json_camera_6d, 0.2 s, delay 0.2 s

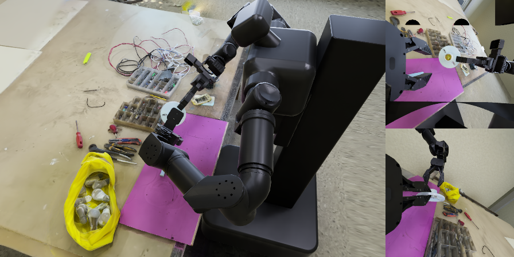R -54 -97 1157, -59 78 -21, -30 3 95, 9. L -95 20 1085, 0 -8 100, 84 54 5, 65. Camera 995, 0 -66 -75
{"right": {"position": [-0.054, -0.097, 1.157], "rotation": [-0.748, -0.627, -0.217, -0.300, 0.028, 0.953], "gripper": 0.009}, "left": {"position": [-0.095, 0.020, 1.085], "rotation": [0.545, -0.836, -0.070, 0.839, 0.543, 0.047], "gripper": 0.065}}

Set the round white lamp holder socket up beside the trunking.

{"right": {"position": [-0.055, -0.097, 1.157], "rotation": [-0.748, -0.627, -0.216, -0.299, 0.028, 0.954], "gripper": 0.000}, "left": {"position": [-0.081, -0.042, 1.075], "rotation": [0.685, -0.713, -0.149, 0.727, 0.656, 0.201], "gripper": 0.066}}
